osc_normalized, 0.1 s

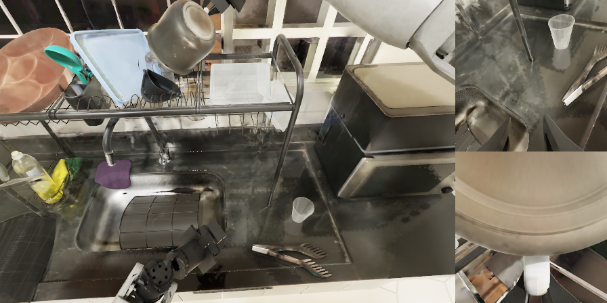R 787 113 595, 21 70 -68, 13 67 73, 9. L 394 74 190, 63 -61 -47, -76 -61 -23, 29. Base. Head 0 49. Camera 158 59 786, 66 -1 -75, -1 -100 0

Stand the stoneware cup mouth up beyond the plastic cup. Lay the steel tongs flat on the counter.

[-0.002, -0.001, 0.007, 0.005, 0.002, 0.001, 1.00, 0.000, 0.000, 0.000, 0.000, 0.000, 0.000, 0.12, 0.000, 0.000, 0.000, 0.000, 0.000]
